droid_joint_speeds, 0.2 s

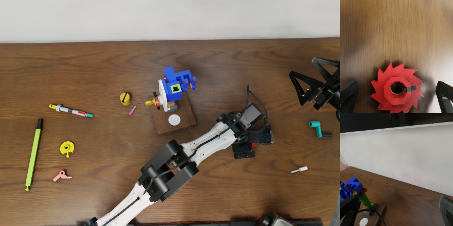R joints -31 75 69 -10 -65 -3, 376 -295 393, 82 56 -13, 54 -82 -20, 88. L joints -55 144 115 -36 18 33, 296 -248 16, -1 -50 -87, -100 3 0, 85. Camera 50 42 932, 38 -1 -93, -3 -100 0

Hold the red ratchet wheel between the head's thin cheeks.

[0.00, 0.00, 0.00, 0.00, 0.00, 0.00, 0.00, 0.00, 0.00, -0.01, 0.00, 0.00, 0.00, 0.06]
